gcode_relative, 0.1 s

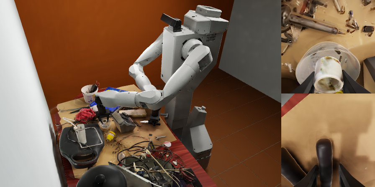R 286 156 16, 1 1 -100, 54 84 1, 31. L 653 47 53, -8 10 -99, -99 5 9, 38. Camera 802 1265 1134, -28 -78 -56, -94 34 0

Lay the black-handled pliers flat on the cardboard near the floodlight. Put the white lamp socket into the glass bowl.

T1 G91 G1 X0.0 Y0.0 Z0.0 A0.0 B0.0 C0.0 S32.1
T2 G91 G1 X0.0 Y0.3 Z-1.0 A0.0 B0.0 C0.0 S0.0
